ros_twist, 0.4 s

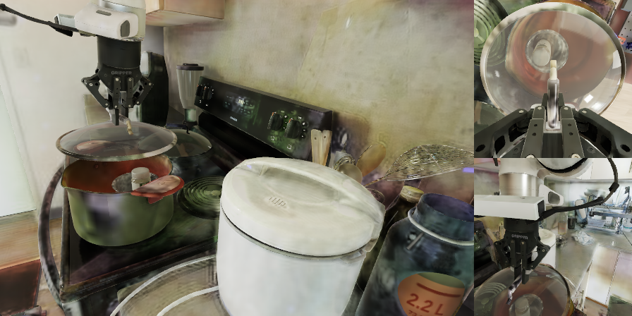R 416 174 243, -7 20 -98, -97 -25 1, 15. Camera 352 -399 392, 50 77 -39, 85 -52 8

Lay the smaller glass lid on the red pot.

twist: {linear: {x: -0.015, y: -0.021, z: -0.034}, angular: {x: 0.00, y: 0.00, z: 0.00}}
gripper: {position: 0.001}
